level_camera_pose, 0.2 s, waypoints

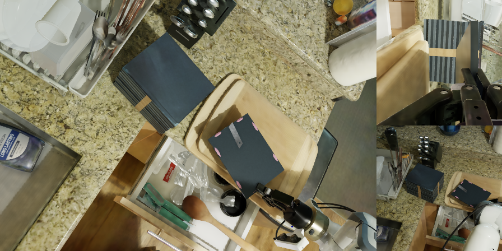R 570 889 6, -83 14 55, -12 -99 7, 7. Camera 1000, 36 92 18, 93 -36 0
R642722251417514555488401507007

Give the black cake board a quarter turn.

R646724250406511532491401508000
